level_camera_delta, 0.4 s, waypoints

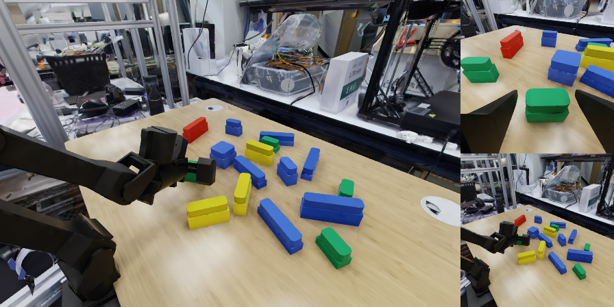R -122 346 485, 24 41 88, 96 0 -27, 77. Camera 414, -2 55 84, 100 4 0

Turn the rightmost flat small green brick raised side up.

R479437460498508496509
